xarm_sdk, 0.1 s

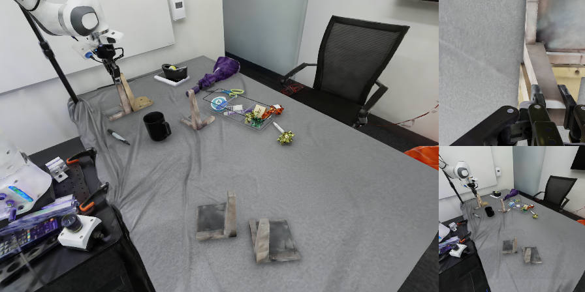R 419 339 173, -1 5 -100, -8 100 5, 19. Camera 263 -713 611, 40 62 -68, 81 -59 -6
arm.set_servo_cartesian([418.6, 338.8, 173.2, 177.3, -0.5, -175.5])
arm.set_gripper_position(179)

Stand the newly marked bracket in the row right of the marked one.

arm.set_servo_cartesian([398.6, 312.3, 213.8, 177.3, -0.4, -176.3])
arm.set_gripper_position(4)
